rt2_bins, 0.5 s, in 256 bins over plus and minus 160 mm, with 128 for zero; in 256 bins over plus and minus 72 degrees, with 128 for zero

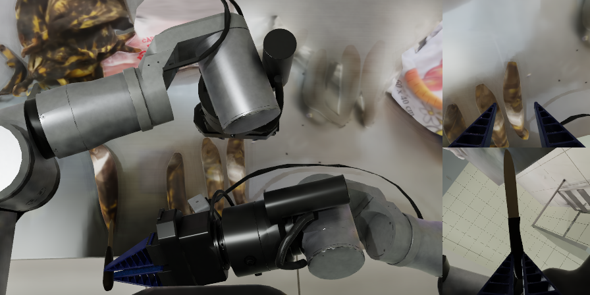R 171 70 160, -12 92 -37, -73 -33 -59, 12. L 383 -118 73, 7 -18 -98, -9 -98 17, 49. Camera 154 9 856, 25 -12 -96, -3 -99 11

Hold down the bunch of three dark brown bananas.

0 128 128 128 128 128 128 255 128 128 120 128 128 128 148
